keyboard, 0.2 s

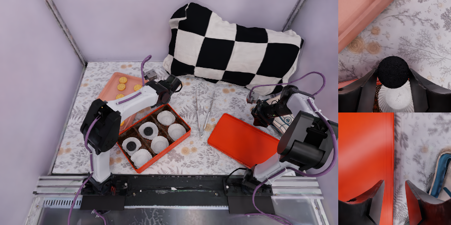R 402 783 411, -41 86 29, 55 -2 84, 34. L -79 753 518, -31 70 64, 89 -3 46, 45. Camera 857, -2 86 51, 100 2 0

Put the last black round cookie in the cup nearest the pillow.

R> x1 L> d18 f2 s17 k1 e1 x7
